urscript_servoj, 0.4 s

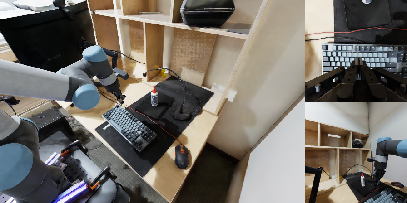R joints -199 -96 132 -140 -87 -12, 452 1 177, 24 -3 -97, -10 -99 0, 1. Camera 114 -456 646, 61 45 -66, 59 -81 0
servoj([-3.4684, -1.6776, 2.3047, -2.4367, -1.5204, -0.2179])
rq_move(252)

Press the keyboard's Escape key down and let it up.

servoj([-3.4162, -1.6825, 2.3170, -2.4635, -1.5371, -0.1454])
rq_move(255)
